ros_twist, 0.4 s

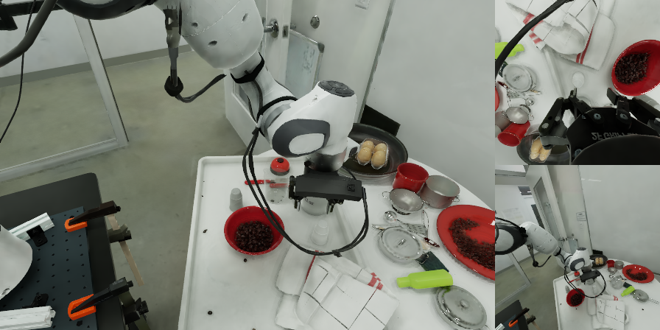R 664 -74 123, 2 0 -100, -81 59 -1, 69. Camera 280 -451 710, 35 68 -65, 89 -46 0

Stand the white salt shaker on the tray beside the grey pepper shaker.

twist: {linear: {x: 0.019, y: -0.025, z: -0.001}, angular: {x: 0.00, y: 0.00, z: 0.00}}
gripper: {position: 0.068}
